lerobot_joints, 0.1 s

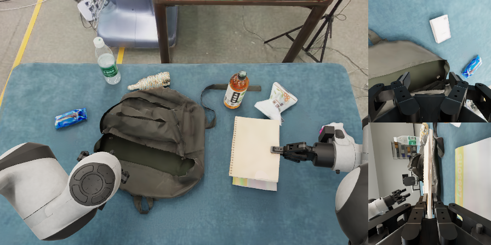R joints -13 36 -27 -120 68 81 -114, 457 -336 119, 18 95 -26, -8 -25 -96, 9. L joints -24 -17 13 -161 48 151 109, 407 190 173, 31 24 -92, 39 85 36, 68. Camera 243 -37 876, 39 0 -92, -1 -100 0
{"right_j1.pos": -13.1, "right_j2.pos": 35.5, "right_j3.pos": -26.7, "right_j4.pos": -120.2, "right_j5.pos": 68.4, "right_j6.pos": 80.7, "right_j7.pos": -114.0, "right_grip.pos": 10, "left_j1.pos": -24.0, "left_j2.pos": -17.3, "left_j3.pos": 13.1, "left_j4.pos": -161.1, "left_j5.pos": 48.4, "left_j6.pos": 151.4, "left_j7.pos": 109.2, "left_grip.pos": 80}

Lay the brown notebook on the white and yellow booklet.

{"right_j1.pos": -15.8, "right_j2.pos": 39.8, "right_j3.pos": -26.3, "right_j4.pos": -115.8, "right_j5.pos": 66.4, "right_j6.pos": 78.4, "right_j7.pos": -117.5, "right_grip.pos": 0, "left_j1.pos": -24.0, "left_j2.pos": -12.4, "left_j3.pos": 17.7, "left_j4.pos": -159.5, "left_j5.pos": 41.7, "left_j6.pos": 153.2, "left_j7.pos": 114.5, "left_grip.pos": 88}
